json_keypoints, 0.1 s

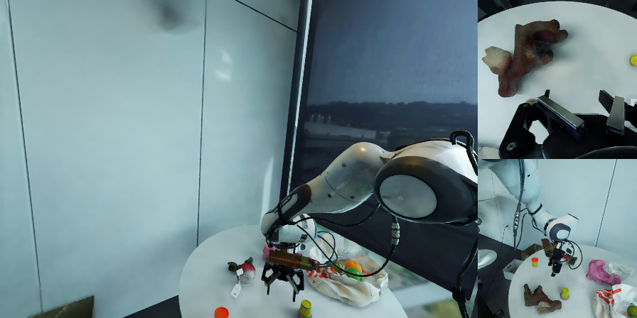R 525 162 108, -23 14 -96, 53 85 0, 89. Camera -5 544 702, 94 -32 -15, -31 -95 8
{"arm": {"points": [551.8, 145.4, 223.7, 495.7, 116.3, 108.1, 553.4, 208.5, 108.1]}}

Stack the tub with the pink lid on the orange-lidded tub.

{"arm": {"points": [586.2, 83.5, 196.8, 508.0, 71.7, 91.4, 568.2, 162.3, 92.7]}}
